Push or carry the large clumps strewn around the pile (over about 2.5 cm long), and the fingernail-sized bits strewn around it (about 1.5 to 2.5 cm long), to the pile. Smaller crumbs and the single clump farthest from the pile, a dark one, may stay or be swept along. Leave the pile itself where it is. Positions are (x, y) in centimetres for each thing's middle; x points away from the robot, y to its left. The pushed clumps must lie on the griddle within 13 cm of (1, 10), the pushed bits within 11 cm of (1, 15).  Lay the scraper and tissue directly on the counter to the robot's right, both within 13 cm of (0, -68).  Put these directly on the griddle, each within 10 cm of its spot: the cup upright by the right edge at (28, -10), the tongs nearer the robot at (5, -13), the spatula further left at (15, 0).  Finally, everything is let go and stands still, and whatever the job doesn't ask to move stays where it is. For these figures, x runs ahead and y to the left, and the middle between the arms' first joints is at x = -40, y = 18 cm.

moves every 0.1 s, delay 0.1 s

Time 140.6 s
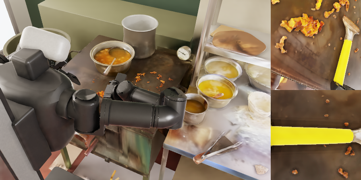C543 R488752475511594533594500467029e539664397 L434736501570571502503500400093e315700483

R500502499499500500472
R500502499500500500472
R501501499
R500501498
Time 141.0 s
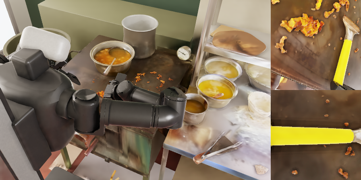C543 R488752475511594533594500467029e539663397 L434736501570571502503500400093e315700483

R500495498496500501490
R500489499493500502490
R501489504497500501490
R502492507
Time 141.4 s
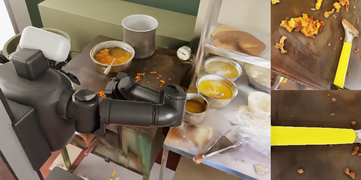C543 R488750474509596526594500467029e539662398 L434736501570571502503500400093e315700483

R501496504
R501496504
R501496504
R501496504
R501498503
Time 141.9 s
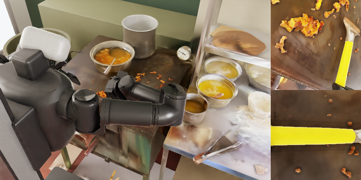C543 R488749474509596527594500467029e539662399 L434736501570571502503500400093e315700483

hold
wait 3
R500494502500500500507
R501488503
R502485505502500499500
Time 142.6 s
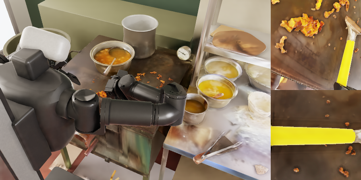C543 R488747475509596527594500467029e539661399 L434736501570571502503500400093e315700483

R501486504
R500486503
R501485504502500500500
R501489503
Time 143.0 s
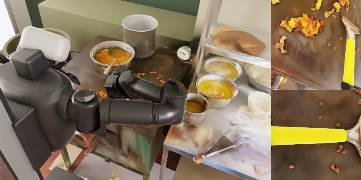C543 R489741477510595529594500467029e539659398 L434736501570571502503500400093e315700483

R501491503
R501489504
R502487506501500499500
R501486507
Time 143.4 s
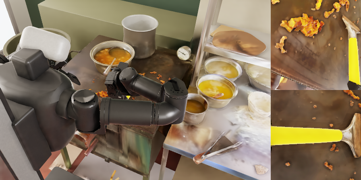C543 R490736479511595530594500467029e540657398 L434736501570571502503500400093e315700483

R501487506501500500500
R502487507
R502487506501500500500
R502487506e500489502
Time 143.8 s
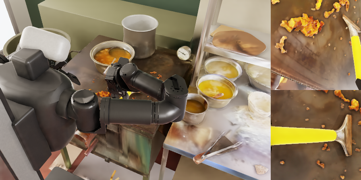C543 R490731481511594532594500467029e540655399 L434736501570571502503500400093e315700483

R502488507502500499500e500488503
R502489508
R501490508
R502490508
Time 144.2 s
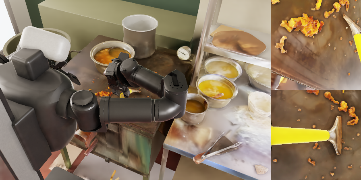C543 R491726484512594533594500467029e539652400 L434736501570571502503500400093e315700483

R503489509501500500500
R503488509
R502488509502500500500
R502488509
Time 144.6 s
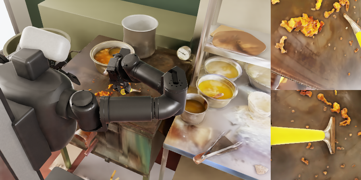C543 R493721488512593535594500467029e539650401 L434736501570571502503500400093e315700483

R502490509
R503491511501500499500
R503491511e498489507
R503491511e498488506
